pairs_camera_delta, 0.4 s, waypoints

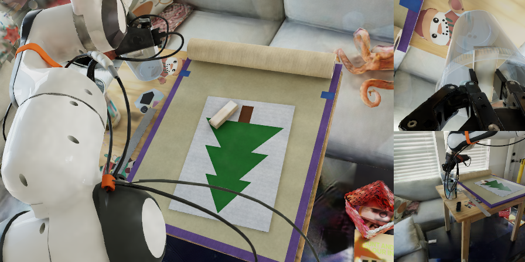R -160 -232 931, 15 15 98, -97 22 12, 26. Camera 724, -22 -52 -82

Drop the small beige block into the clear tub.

position x=-1 y=+0 z=-1 rotation rx=+0.1 ry=+0.0 rz=-0.5 grip=+14
